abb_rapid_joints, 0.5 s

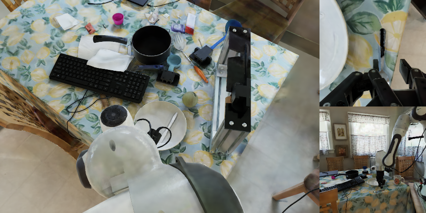R joints 5 10 -3 -151 2 161 -42, 422 11 57, -1 -1 -100, -68 74 0, 33. Camera 136 -8 971, 43 -15 -89, -34 -94 0
MoveAbsJ [4.6,10.0,-2.8,-151.4,1.9,161.1,-41.5], vmax, fine, tool0;
g_MoveTo 33.4;

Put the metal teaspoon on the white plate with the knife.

MoveAbsJ [3.9,12.8,-1.8,-150.4,3.3,163.7,-43.1], vmax, fine, tool0;
g_MoveTo 33.9;
